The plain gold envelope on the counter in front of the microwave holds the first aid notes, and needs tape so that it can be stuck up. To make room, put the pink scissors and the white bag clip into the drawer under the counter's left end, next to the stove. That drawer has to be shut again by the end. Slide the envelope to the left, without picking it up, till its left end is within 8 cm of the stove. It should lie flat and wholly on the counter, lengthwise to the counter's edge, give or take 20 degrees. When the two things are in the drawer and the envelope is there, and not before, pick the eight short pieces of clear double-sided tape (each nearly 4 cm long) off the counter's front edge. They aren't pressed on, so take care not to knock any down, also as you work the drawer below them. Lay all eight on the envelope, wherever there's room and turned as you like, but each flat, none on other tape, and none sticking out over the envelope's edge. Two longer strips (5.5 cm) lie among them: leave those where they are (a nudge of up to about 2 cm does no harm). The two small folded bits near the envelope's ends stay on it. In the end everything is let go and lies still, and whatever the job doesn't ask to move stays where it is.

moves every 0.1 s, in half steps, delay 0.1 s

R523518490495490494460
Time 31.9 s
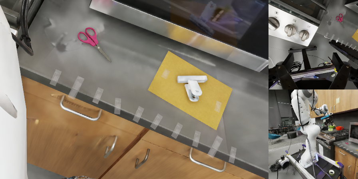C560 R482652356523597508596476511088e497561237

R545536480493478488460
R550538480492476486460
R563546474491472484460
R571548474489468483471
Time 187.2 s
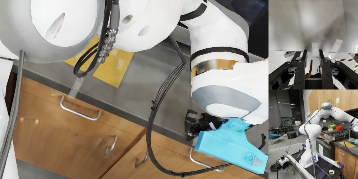C560 R603714327498600501596502474030e497597315

hold
hold
R497496502
R496496501
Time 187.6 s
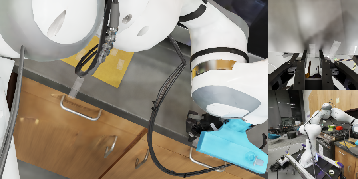C560 R604715328499600500597501474030e497599316

R496496501
R497496500
R497496500
R497496500
R496496501
R496496501
R496496501
R496496501
R497496500
R496498498
R496498498
R496500498
R496500498
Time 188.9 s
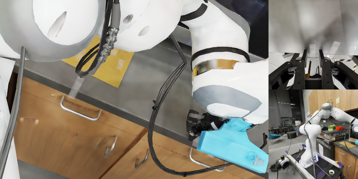C560 R604714328499600501597501474030e497598315

R498502497
hold
hold
hold
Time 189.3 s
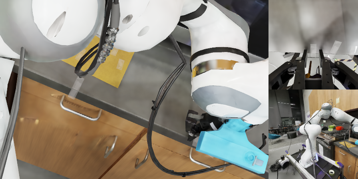C560 R604714328499600501597501474030e497598315

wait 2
R502504499
R500510500497500500500
R500516500
R500520500
R502524499
R503524498
R503524498497502500469
R503522498497502500469
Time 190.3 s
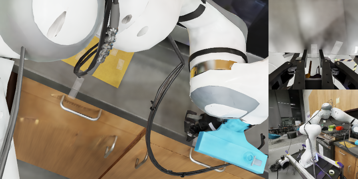C560 R603715328499600501597501474029e497598315

R502524499497502500473
R500518497497502500483e503514508
R500518497497502500487
R500518497497502500487
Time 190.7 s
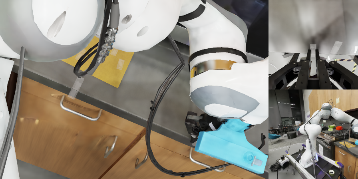C560 R604715328499600501597501474013e496598315

R500518497497502500487
R500518497
R500500500500500500490
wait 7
R493478520
R486454544
R463448561
R442448569500504503490
R430458563498506504490
R420470553498508504490
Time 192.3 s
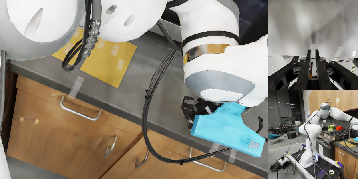C560 R599709336501600502597499475013e491597314

R413482544496508505490
R408488537496510505490
R405490537496510505490
R405490537498510504490
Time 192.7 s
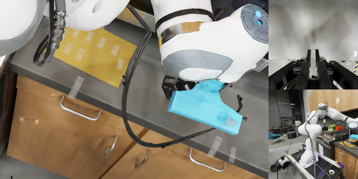C560 R586708345501600501596499473013e480596310

R406490539498508504490
R406490539498508504490
R407490540498510504490
R410488541498510504490
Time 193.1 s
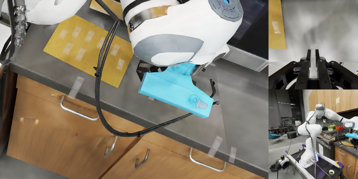C560 R574708351501600501596499471013e472595307

R409488542500510503490
R409488542500510503490
R409490542498510504490
R410492543498510504490
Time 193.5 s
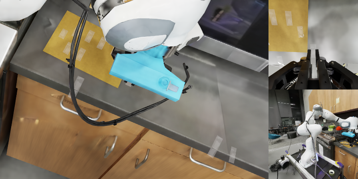C560 R560708357501600501595499469013e464595302

R417494540498510504490
R428496537500508503490
R451494528500508503490
R461500525500506503490
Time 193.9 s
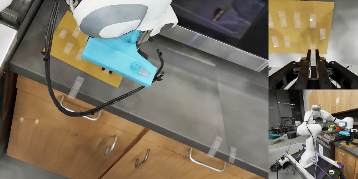C560 R547708363500600501594500467013e459595298

R470504523500506503490
R471508525
R474510525
R480508523
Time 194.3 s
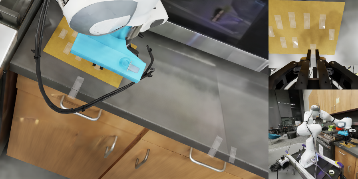C560 R543709364500600501594501466013e457595297

R487510520
R493514518
R498516517
R501516514
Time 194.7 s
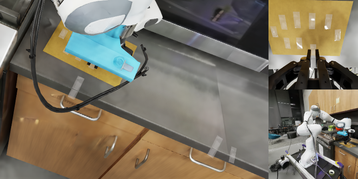C560 R541710365498600501594502466013e457595297

R507516515
R509514516
R511512514
R511510517
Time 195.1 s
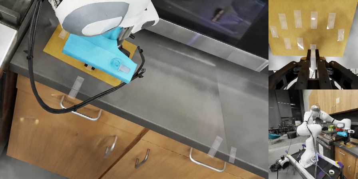C560 R540712365498600501594502466013e456596297

R511506517e494526515
R511504517
R511504517
R509504516
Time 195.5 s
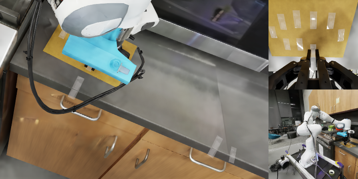C560 R540713365498600501594502466013e456597298

R508504514
R504504509
R501502504
hold
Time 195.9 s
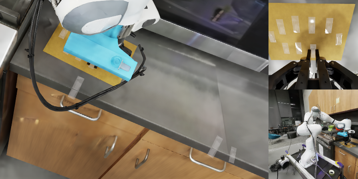C560 R542713367500600501594500465013e455599299

R497500500
R496498498
R496498498
R497498500
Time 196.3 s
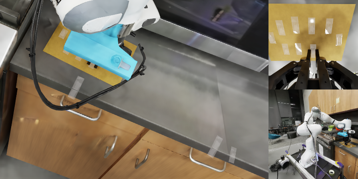C560 R542713367500600500594500465013e455600299

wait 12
R499498498500500500517
R499498498500500500517
R500498497500500500517
R500500497500500500509
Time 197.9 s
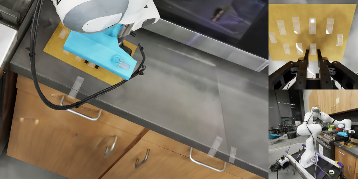C560 R541713367499600500594501465026e456600299

hold
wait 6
R519476488
R537450479
R559452465499496498500
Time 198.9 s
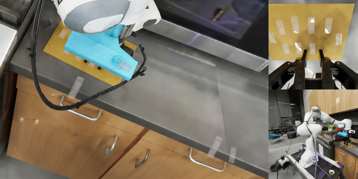C560 R544711366500600501593500463030e456599299

R572462456498494501500
R576480452498492501500
R582492450497492502500
R585496450498490501500
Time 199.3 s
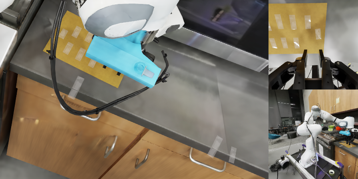C560 R555707360500600501593500463030e460597301

R588498453498490501500
R588498453498490501500
R587498456498490501500
R586500457498490501500
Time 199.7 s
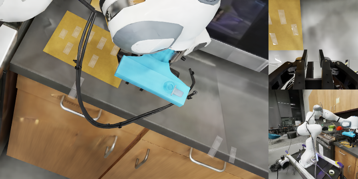C560 R566706353500600500594500465030e466596304

R587500459498490501500
R587502462498488501500
R589502465500488500500
R591502468500488500500
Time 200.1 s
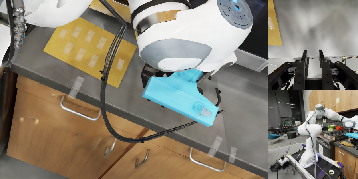C560 R579706344500600500594500466030e474596308

R593502470500490500500
R593502470500490500500
R594502469500490500500
R594502469498488501500
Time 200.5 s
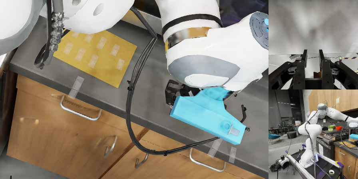C560 R591706337500600501595500468030e483596311

R593502467498488501500
R593502467498488501500
R592504465498488501500
R592504465498488501500
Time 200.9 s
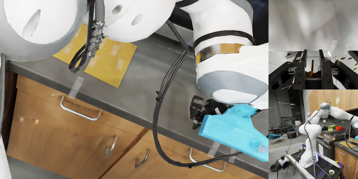C560 R605706331500600501595500470030e494596314

R591510464497490502500
R586516467497490502500
R577520469494490502500
R555520480494490502500
